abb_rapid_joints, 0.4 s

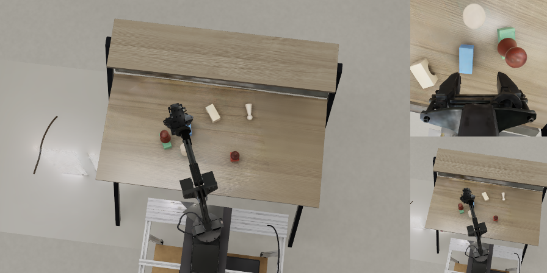R joints 20 17 -3 -2 75 6, 346 119 123, 1 0 -100, -22 98 0, 50. Camera -116 0 2019, 22 1 -98, 6 -100 0
MoveAbsJ [20.3,17.1,-2.6,-1.9,74.5,5.6], vmax, fine, tool0;
g_MoveTo 49.7;

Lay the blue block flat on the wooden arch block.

MoveAbsJ [16.6,20.7,0.6,-1.6,68.4,4.5], vmax, fine, tool0;
g_MoveTo 50.0;
